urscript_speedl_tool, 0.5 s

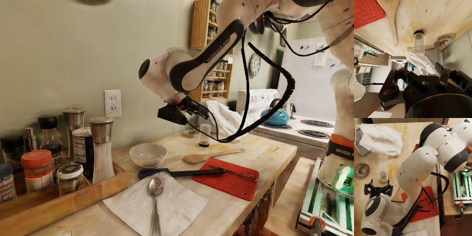R 112 168 764, 64 55 54, -64 0 77, 88. Camera 323, 1 23 97, 100 -5 0

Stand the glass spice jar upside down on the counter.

halt
